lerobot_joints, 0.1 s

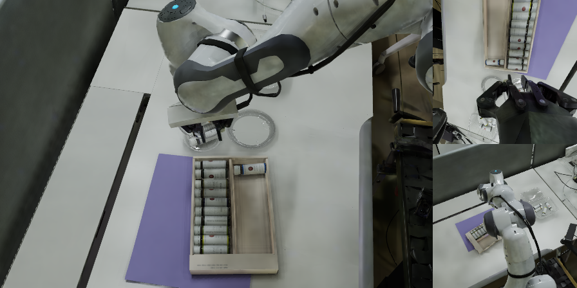R joints -9 40 -8 -95 6 123 59, 610 -178 114, -19 5 -98, 96 21 -17, 28. Camera 498 471 996, 9 -58 -81, -99 -16 0
{"j1.pos": -8.8, "j2.pos": 39.6, "j3.pos": -8.3, "j4.pos": -94.6, "j5.pos": 5.8, "j6.pos": 122.7, "j7.pos": 58.9, "grip.pos": 34}

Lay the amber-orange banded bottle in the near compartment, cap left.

{"j1.pos": -10.5, "j2.pos": 42.6, "j3.pos": -6.1, "j4.pos": -88.8, "j5.pos": -2.0, "j6.pos": 119.4, "j7.pos": 39.5, "grip.pos": 35}
